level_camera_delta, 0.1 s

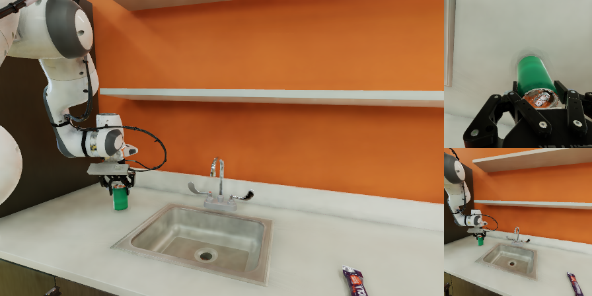R -424 354 879, -4 97 24, -99 -1 -12, 64. Camera 538, 1 16 99, 100 -3 0

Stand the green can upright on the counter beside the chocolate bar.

R500501503501499499460
